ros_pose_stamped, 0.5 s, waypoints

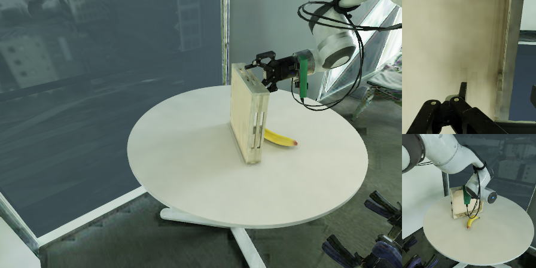R 751 -36 270, 50 84 -20, 10 17 98, 79. Camera 206 536 570, 69 -46 -56, -58 -81 -5
pose: {position: {x: 0.7510, y: -0.0360, z: 0.2700}, orientation: {x: 0.206, y: 0.746, z: 0.611, w: 0.168}}
gripper: {position: 0.0787}

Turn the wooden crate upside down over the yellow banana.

pose: {position: {x: 0.7444, y: -0.0314, z: 0.2680}, orientation: {x: 0.237, y: 0.866, z: 0.426, w: 0.114}}
gripper: {position: 0.0882}
